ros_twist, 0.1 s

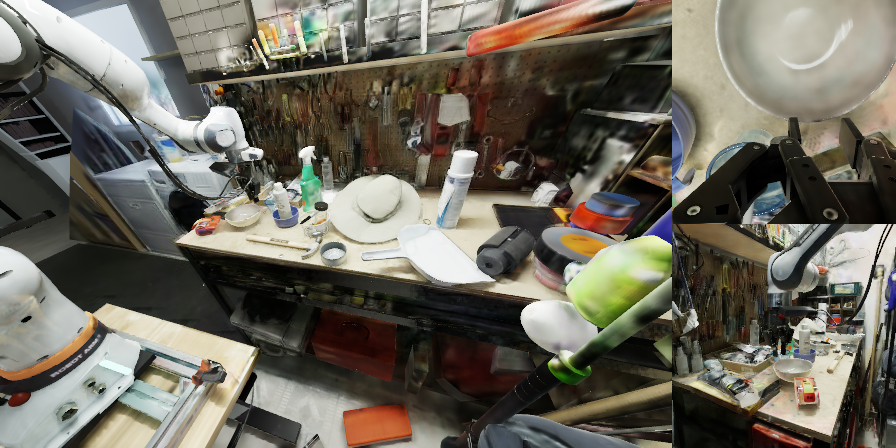R 610 -28 82, 1 3 -100, 36 93 3, 36. Camera -24 -616 449, 78 27 -57, 28 -96 -8

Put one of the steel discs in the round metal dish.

twist: {linear: {x: 0.038, y: 0.032, z: -0.013}, angular: {x: 0.00, y: 0.04, z: 0.01}}
gripper: {position: 0.028}
